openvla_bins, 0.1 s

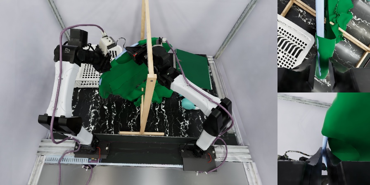R -48 -212 716, -57 -70 42, 19 39 90, 7. L -145 -130 729, 64 -6 77, 57 71 -42, 25. Camera 918, 2 -50 -87

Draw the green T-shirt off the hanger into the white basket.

128 128 128 128 128 128 0 127 129 129 126 127 128 2
